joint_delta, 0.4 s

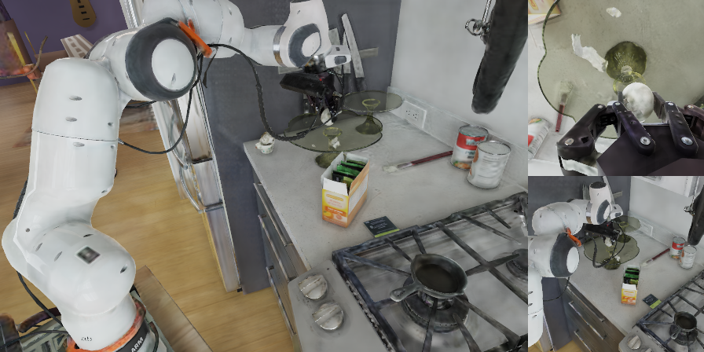R joints 17 29 -11 -81 3 125 8, 759 103 162, 25 -1 -97, 3 100 0, 42. Camera 38 -491 576, 50 67 -55, 75 -65 -10

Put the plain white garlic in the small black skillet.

R505461497496491468504460
